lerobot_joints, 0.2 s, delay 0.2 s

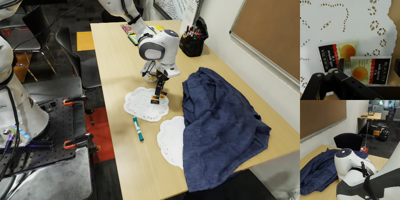R joints 43 56 -32 -104 43 142 21, 594 107 11, -5 -5 -100, 60 80 -7, 83. Camera 274 -465 654, 29 62 -73, 94 -34 8
{"j1.pos": 43.3, "j2.pos": 55.8, "j3.pos": -32.5, "j4.pos": -103.7, "j5.pos": 43.0, "j6.pos": 142.3, "j7.pos": 21.5, "grip.pos": 94}

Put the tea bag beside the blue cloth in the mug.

{"j1.pos": 43.3, "j2.pos": 55.6, "j3.pos": -32.6, "j4.pos": -103.7, "j5.pos": 43.1, "j6.pos": 142.2, "j7.pos": 21.5, "grip.pos": 94}
